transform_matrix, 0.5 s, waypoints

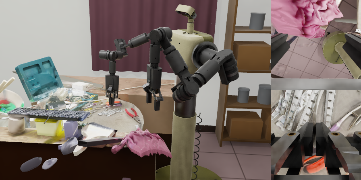R 430 -283 45, 6 7 -100, 78 -63 0, 4. L 419 410 293, 2 -1 -100, 1 -100 1, 78. Camera 949 1611 857, -32 -88 -34, -94 35 0
right matrix: 0.624 0.779 0.062 0.430 0.776 -0.627 0.069 -0.283 0.093 0.005 -0.996 0.045; gripper: 0.004
left matrix: 1.000 0.008 0.016 0.419 0.008 -1.000 -0.007 0.410 0.016 0.007 -1.000 0.293; gripper: 0.078

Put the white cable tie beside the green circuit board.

right matrix: 0.718 0.692 0.069 0.520 0.686 -0.721 0.092 -0.192 0.114 -0.019 -0.993 0.041; gripper: 0.000
left matrix: 1.000 0.010 0.014 0.419 0.010 -1.000 -0.007 0.410 0.014 0.007 -1.000 0.293
